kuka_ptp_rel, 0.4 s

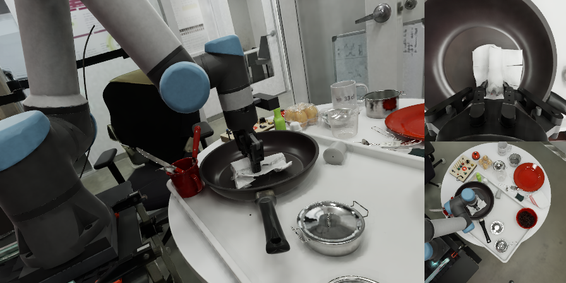R joints -195 -70 138 -158 -90 -9, 414 25 58, 0 0 -100, -12 -99 0, 28. Camera 178 -471 350, 27 90 -35, 88 -38 -28

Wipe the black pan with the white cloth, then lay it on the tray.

PTP_REL {A1 5.72, A2 2.66, A3 -5.19, A4 2.50, A5 0.01, A6 5.73}
GRIP(0.1)
